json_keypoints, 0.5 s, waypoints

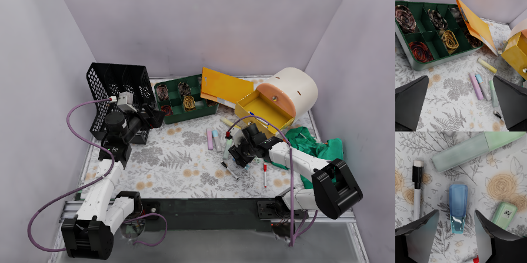R 221 -149 45, 31 39 -87, 76 -65 -1, 49. L 320 211 258, 90 -39 -18, -26 -83 49, 90. Camera -185 24 955, 52 2 -86, 0 -100 -2
{"right": {"points": [183.3, -196.0, 148.9, 194.6, -127.1, 45.5, 247.3, -171.6, 44.6]}, "left": {"points": [211.5, 258.2, 279.8, 305.3, 165.5, 285.0, 334.0, 256.7, 230.6]}}

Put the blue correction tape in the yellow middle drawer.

{"right": {"points": [186.0, -192.0, 132.8, 202.3, -122.6, 30.2, 254.1, -168.4, 30.9]}, "left": {"points": [211.5, 258.2, 280.0, 305.3, 165.4, 285.2, 334.0, 256.7, 230.9]}}
